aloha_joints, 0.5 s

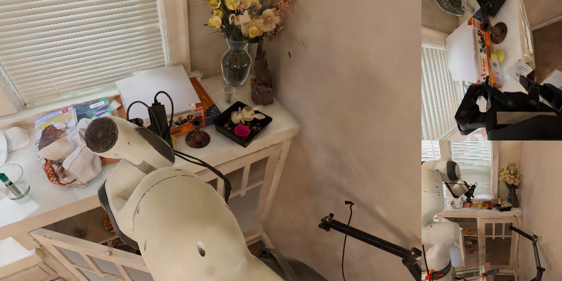R joints -6 13 -8 -108 -38 153 -47, 719 -196 127, 48 -42 -77, -73 29 -61, 83. Camera 150 3 749, 54 -43 -72, -62 -79 0
[-0.098, 0.222, -0.133, -1.880, -0.656, 2.667, -0.826, 0.94]

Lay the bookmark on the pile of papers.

[-0.092, 0.293, -0.254, -1.944, -0.937, 3.064, -0.682, 0.73]
